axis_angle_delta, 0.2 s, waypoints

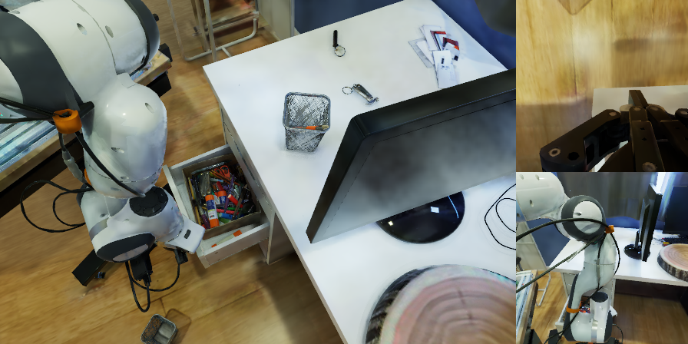R 373 -6 -260, -1 -2 -100, -91 42 0, 0. Camera 692 -46 666, -30 35 -89, 75 66 0

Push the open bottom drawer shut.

position: 0.2 0.4 -1.1; rotation: 0.84 -0.23 0.50 1.7
